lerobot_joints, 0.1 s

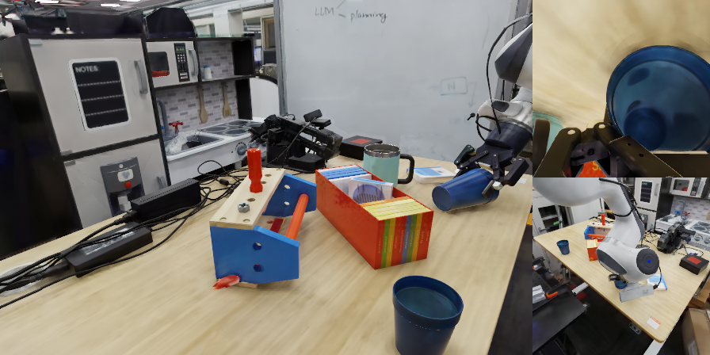R joints -83 48 34 -123 22 144 -135, 408 -265 39, 32 58 -75, -86 51 3, 77. Camera 302 567 360, 61 -70 -36, -76 -64 -5
{"j1.pos": -83.4, "j2.pos": 47.7, "j3.pos": 33.9, "j4.pos": -123.4, "j5.pos": 21.8, "j6.pos": 144.3, "j7.pos": -135.2, "grip.pos": 87}

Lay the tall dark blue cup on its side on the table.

{"j1.pos": -84.2, "j2.pos": 48.5, "j3.pos": 34.9, "j4.pos": -122.7, "j5.pos": 22.9, "j6.pos": 143.1, "j7.pos": -137.6, "grip.pos": 43}
